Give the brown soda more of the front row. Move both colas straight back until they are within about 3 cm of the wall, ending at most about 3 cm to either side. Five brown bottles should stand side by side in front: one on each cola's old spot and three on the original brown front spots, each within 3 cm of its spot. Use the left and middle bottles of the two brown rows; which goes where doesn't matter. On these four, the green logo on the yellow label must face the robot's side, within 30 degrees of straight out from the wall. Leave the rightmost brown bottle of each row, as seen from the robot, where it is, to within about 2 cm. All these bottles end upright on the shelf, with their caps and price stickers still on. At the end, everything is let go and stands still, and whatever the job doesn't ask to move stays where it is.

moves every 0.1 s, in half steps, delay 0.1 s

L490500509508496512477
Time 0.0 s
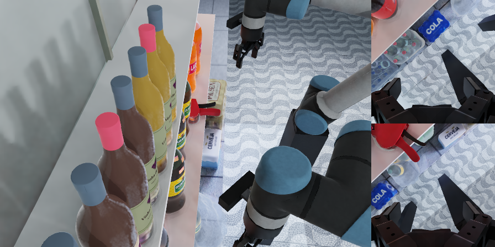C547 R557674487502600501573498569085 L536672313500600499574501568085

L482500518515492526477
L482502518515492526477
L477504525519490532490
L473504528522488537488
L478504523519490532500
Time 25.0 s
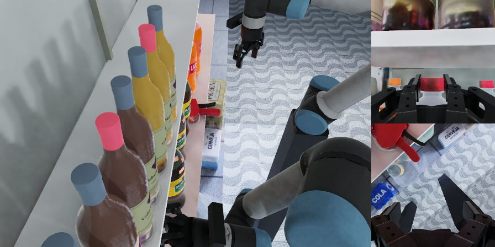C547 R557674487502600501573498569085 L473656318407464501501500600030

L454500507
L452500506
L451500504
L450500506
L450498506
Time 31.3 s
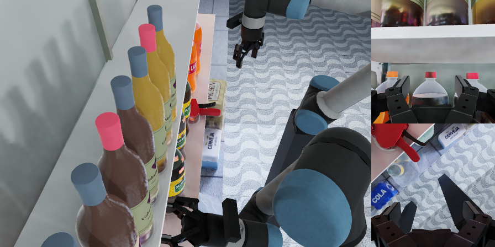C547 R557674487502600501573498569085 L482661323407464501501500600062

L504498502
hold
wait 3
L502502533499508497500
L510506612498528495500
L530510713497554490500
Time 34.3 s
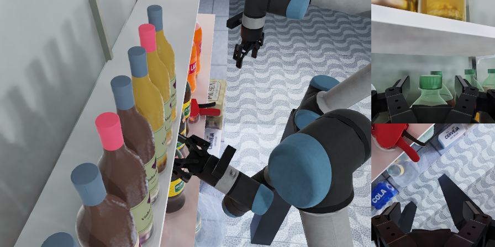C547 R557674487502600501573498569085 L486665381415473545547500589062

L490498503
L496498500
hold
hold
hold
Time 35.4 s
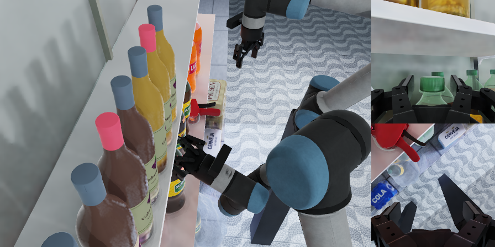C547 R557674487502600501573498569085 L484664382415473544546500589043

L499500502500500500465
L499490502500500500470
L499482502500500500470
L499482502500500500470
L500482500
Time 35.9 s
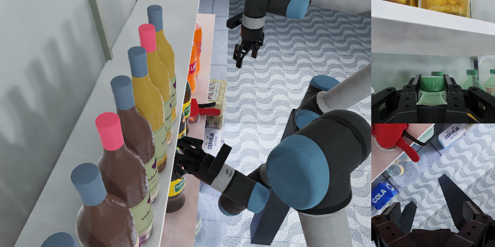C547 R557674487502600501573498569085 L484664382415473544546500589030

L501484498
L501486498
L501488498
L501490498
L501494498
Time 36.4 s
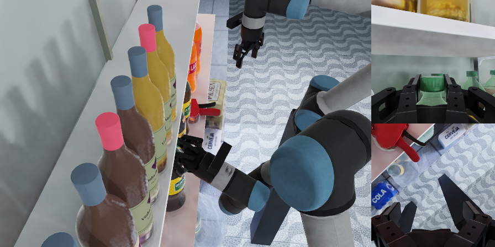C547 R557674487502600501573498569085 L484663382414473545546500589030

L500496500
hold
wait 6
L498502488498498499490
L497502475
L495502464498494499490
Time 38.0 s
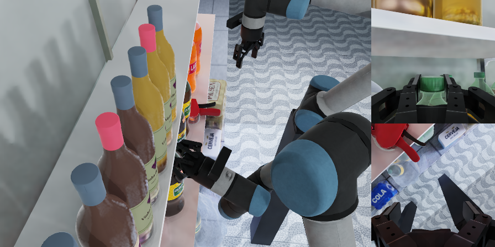C547 R557674487502600501573498569085 L483662376413473542543500590030

L496500446500494500490
L494498446500494500490
L494498446500494500490
L495498448500494500490
L495498448500492500490
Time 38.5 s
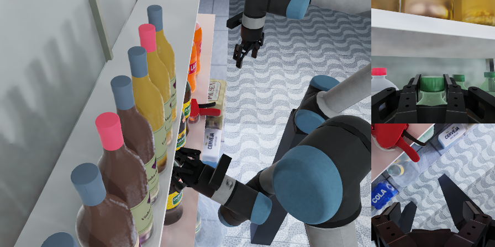C547 R557674487502600501573498569085 L482662369412473539540500591030

L495500448500492500490
L496500446500492500490
L496500446500492500490
L496500446500492500490
L496498446500494500490
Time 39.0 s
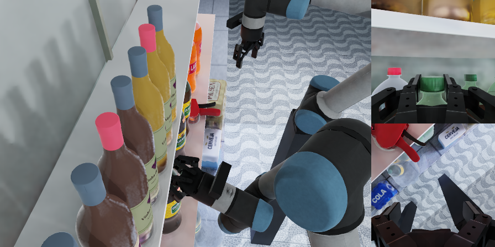C547 R557674487502600501573498569085 L481662362411473535537500593030

L496498446500494500490
L495498448500494500490
L496498446500494500490
L496500446501492498490
L496500446501492498490
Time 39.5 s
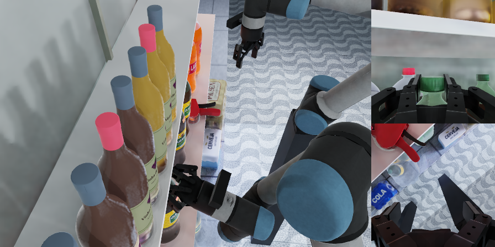C547 R557674487502600501573498569085 L480662354410472533534500594030

L497500449501492498490
L497500449500494500490
L498500447500494500490
L496500446500494500490
L496498446500494500490
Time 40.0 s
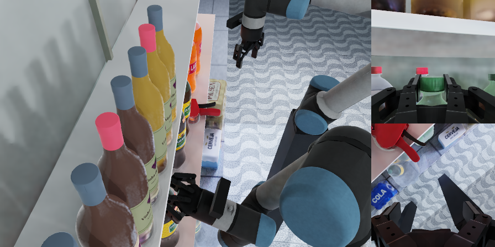C547 R557674487502600501573498569085 L479662347408473529530500595030

L496498446500492500490
L498498447500492500490
L498500447500492500490
L497500449501494498490
L497500449501494498490
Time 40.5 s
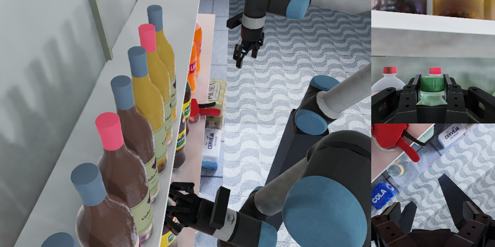C547 R557674487502600501573498569085 L478662339407472526527501596030

L497500449501494498490
L495500448500494500490
L495500448500492500490
L496500451500492500490
L495500453500494500490
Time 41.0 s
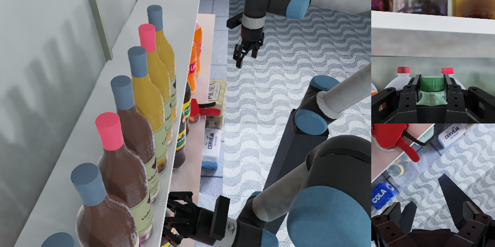C547 R557674487502600501573498569085 L477662332407472523523500597030

L497500455501494498490
L498502458
L498502462501496498490
L498502467
L499502471500496500490
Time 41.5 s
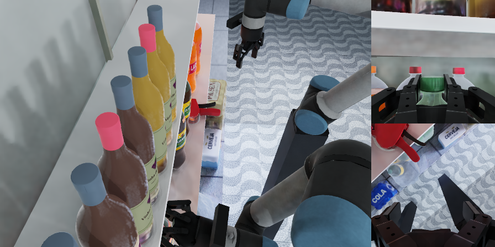C547 R557674487502600501573498569085 L476662326406473520521500598030

L500504474
L499504476
L500506478500496500490
L499506480
L499508482
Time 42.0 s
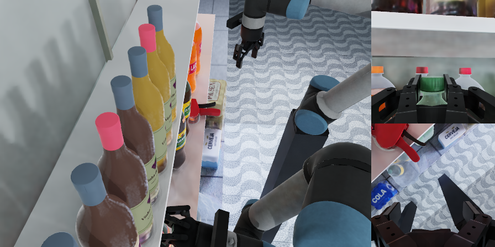C547 R557674487502600501573498569085 L476662322406472518519500598030

L499508482
L498508484
L500506485501498498490
L499506487
L500504489
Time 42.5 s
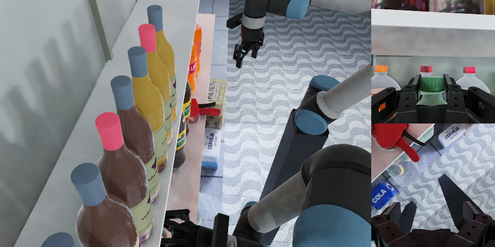C547 R557674487502600501573498569085 L476662320406472517518500598030

L500506489
L500506489
L500506489499498497490
L499506491
L499506491
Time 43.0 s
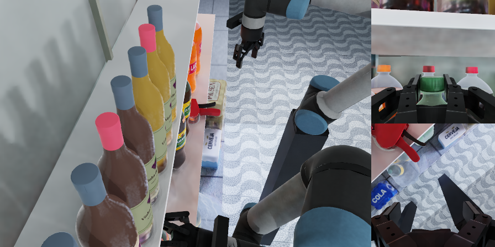C547 R557674487502600501573498569085 L476663319405472517517500598030

L500506494
L500508494
L500510496
L502510496
L502512496
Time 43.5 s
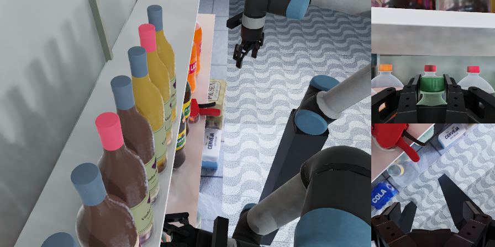C547 R557674487502600501573498569085 L476663318405472516517500599030

L501510498500498500532
L501510498500500500532
L501508498500500500532
L501506498500500500532
L500506500499500497528
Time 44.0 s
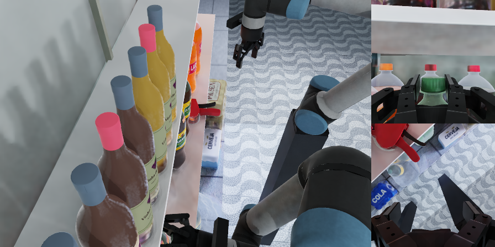C547 R557674487502600501573498569085 L476663318405472516517500599041

L498510499499498497513
L498510499
L498510499
L500508500
L499506502
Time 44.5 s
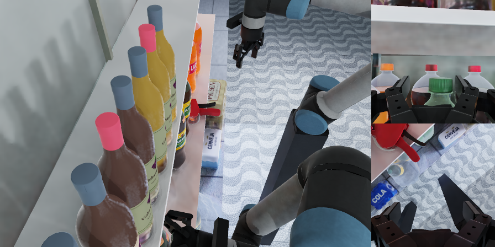C547 R557674487502600501573498569085 L476664317405472515516500599062

L501504503
hold
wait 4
L520504515501502498500
L564516543500504496500
L607524565499508491500
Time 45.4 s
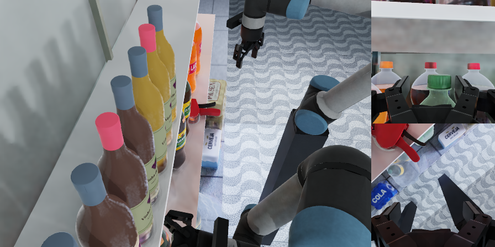C547 R557674487502600501573498569085 L476665318405473516516500599062

L618524565499508491500
L597516548499506493500
L564508528
L536502512
L517500505
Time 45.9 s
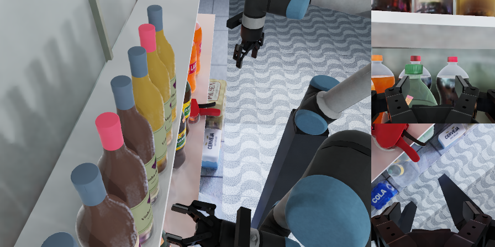C547 R557674487502600501573498569085 L490668327405477519520500598062

L508498501
L504496500
L503496499
hold
hold
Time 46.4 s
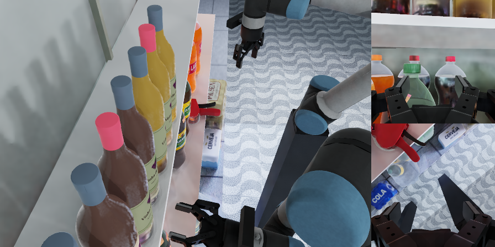C547 R557674487502600501573498569085 L492668327405477519520500598062

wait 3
L488512536500504496500
L467540629499516487500
L455578754495528474500
L460572736495526476500
L478596819491534470500
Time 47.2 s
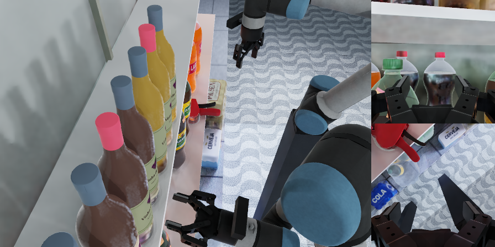C547 R557674487502600501573498569085 L489672339405482524525500597062

L492574747492526477500
L515584780491528475500
L521564709492520482500
L526558690492518484500
L523540630494512489500
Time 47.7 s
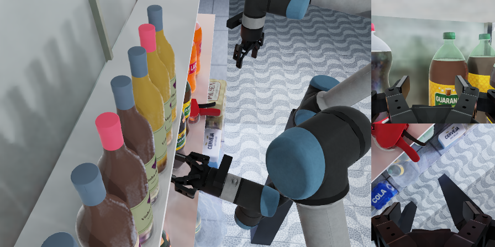C547 R557674487502600501573498569085 L488683379408495538538500592062

L515526584496508494500
L511516548497504497500
L505510526
L503508514
L501506509
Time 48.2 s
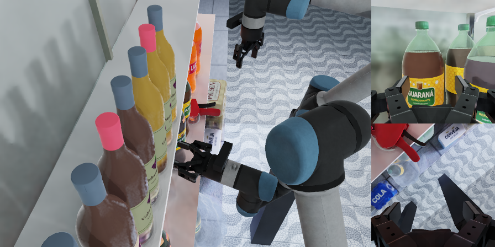C547 R557674487502600501573498569085 L490687391409499542542500591062

L500504504
hold
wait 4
L486488503503502503500
L454458512510504513500
L413416517516506524500
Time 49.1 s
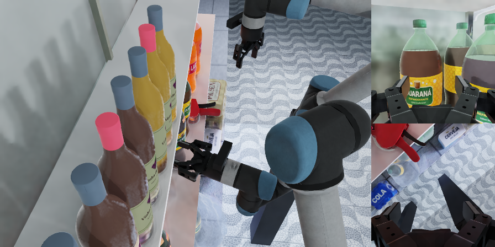C547 R557674487502600501573498569085 L490687392409499542542500591062

L379374516522508537500
L366350506521508543500
L381360495518506542500
L415396491511504532500
L448434490506502522500
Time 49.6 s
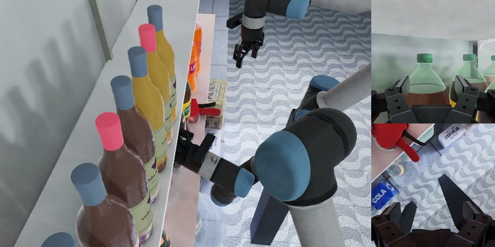C547 R557674487502600501573498569085 L474670395413480545546499589062

L473464493504500512500
L487482495502500505500
L493492497
L497496497
hold
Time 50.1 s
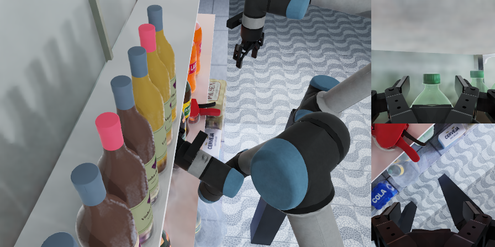C547 R557674487502600501573498569085 L469664394415473545546500589062

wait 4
L477500514
L430500539
L407500548
L417502544
L440502530
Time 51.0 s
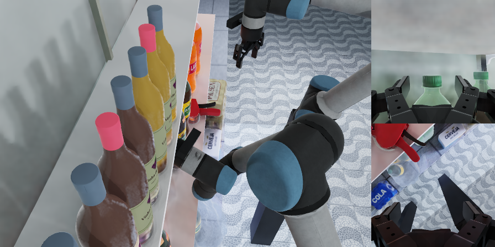C547 R557674487502600501573498569085 L463664397415473545546500589062

L465502518
L483502510
L491502505
L497502503
hold
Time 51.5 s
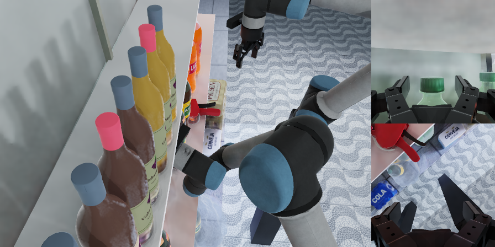C547 R557674487502600501573498569085 L457664400415473545546500589062

hold
hold
hold
L500500500500500500460
L500500500500500500460
L500500500500500500460
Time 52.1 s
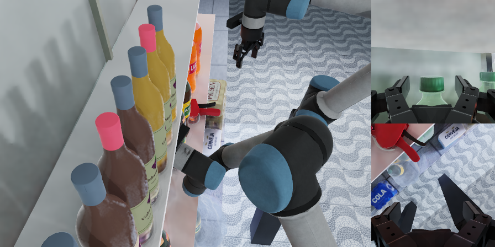C547 R557674487502600501573498569085 L457664400415473545546500589062

hold
L500500500499500502460
L498500499500500500464
L500490500500500500470
L500482500500500500470
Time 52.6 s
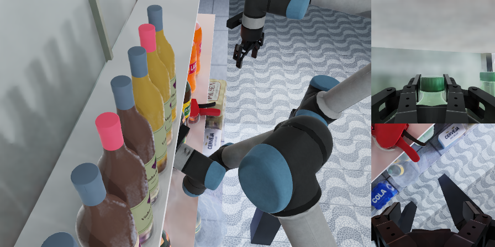C547 R557674487502600501573498569085 L457664400415473545546500589030

L500482500500500500470
L500482500
L501482498
L501484498
L502482496
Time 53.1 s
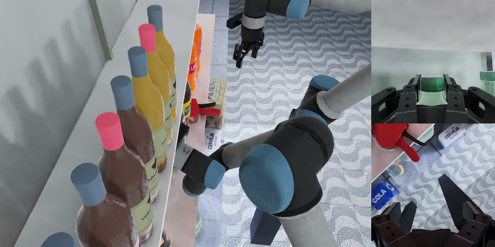C547 R557674487502600501573498569085 L457664400414474545546500589030

L502482496
L503484497
L503484497
L503488499
L503492499
L500496500
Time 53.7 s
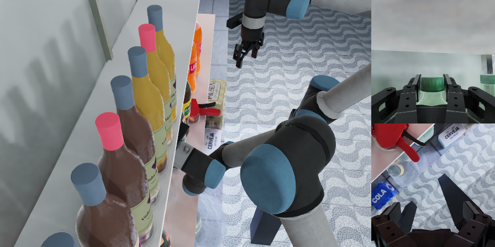C547 R557674487502600501573498569085 L457662400415473545546500589030

hold
hold
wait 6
L505504489498498499490
L509504478498496499490
L514504467498492499490
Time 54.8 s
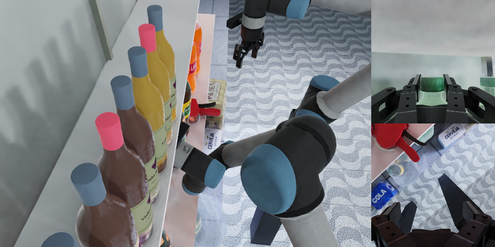C547 R557674487502600501573498569085 L457662400415473544546500589030

L518500460500492500490
L519498454500490500490
L521496453500492500490
L521496453500492500490
L521496453500492500490
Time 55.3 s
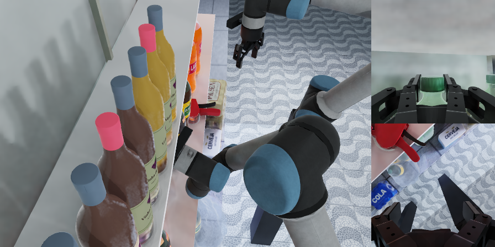C547 R557674487502600501573498569085 L459662394413473541543500590030

L521496453499492502490
L520496450499492502490
L520496450499492502490
L520496450500492500490
L520496450500492500490
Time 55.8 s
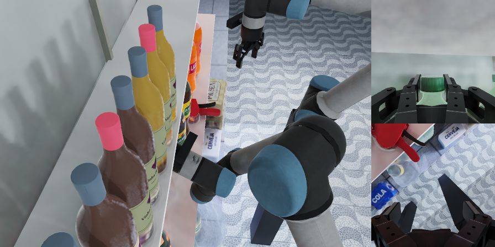C547 R557674487502600501573498569085 L462662388412473538539500592030

L520496450500490500490
L521498448500490500490
L520498450498490499490
L522498451498492499490
L522498451498492499490
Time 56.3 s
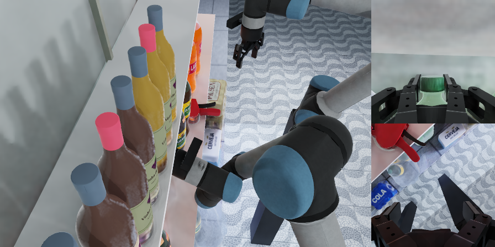C547 R557674487502600501573498569085 L464662381410473534535500594030

L522498451500492500490
L522498451500492500490
L522498451500490500490
L523498449500490500490
L523498449500490500490
